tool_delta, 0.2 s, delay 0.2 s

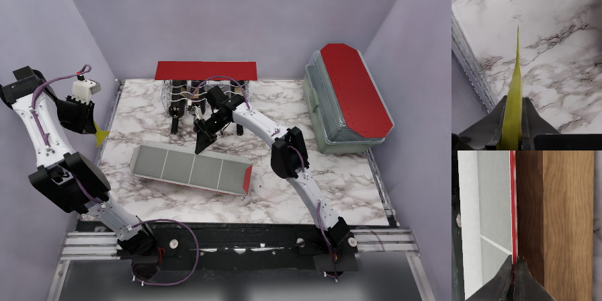R -105 747 423, -79 45 -42, 12 78 61, 2. L -435 624 434, 21 87 46, 92 -1 -39, 7. Camera 852, 0 87 49, 100 0 0

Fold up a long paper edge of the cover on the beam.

R495529506504500506498 L500500500500500500493
